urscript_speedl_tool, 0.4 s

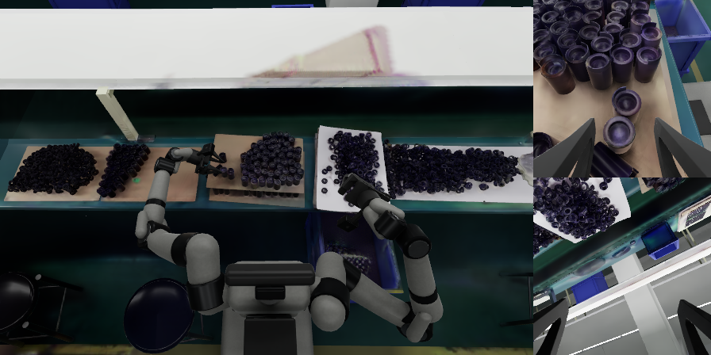R 274 775 397, 1 61 79, -86 -40 32, 89. L -182 1062 627, 84 53 -8, -8 -1 -100, 47. Camera 1197, 1 88 48, 100 -1 0

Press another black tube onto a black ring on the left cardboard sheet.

speedl(in_tool([0.000, 0.000, 0.000, 0.00, 0.00, 0.00]), a=5) # right
rq_move(2) # right
speedl(in_tool([-0.023, -0.008, 0.035, 0.00, 0.00, 0.00]), a=5) # left
rq_move(123) # left
